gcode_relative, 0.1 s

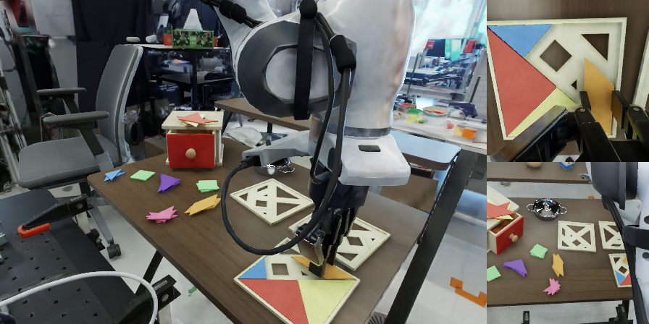R 561 -213 20, 0 0 -100, 100 3 0, 29. Camera 249 -348 318, 65 64 -41, 71 -70 4

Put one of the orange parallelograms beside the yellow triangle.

G91 G1 X0.4 Y0.0 Z-0.1 A0.0 B0.0 C0.0 S0.0
